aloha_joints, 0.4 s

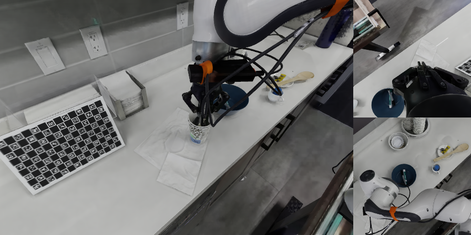R joints 13 13 15 -106 14 111 57, 485 320 177, -26 20 -95, 57 82 2, 10. Camera 268 600 567, 52 -42 -74, -63 -78 0
[0.224, 0.234, 0.261, -1.849, 0.246, 1.929, 1.000, 0.11]

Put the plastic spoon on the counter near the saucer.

[0.218, 0.178, 0.256, -1.718, 0.245, 1.736, 1.062, 0.00]
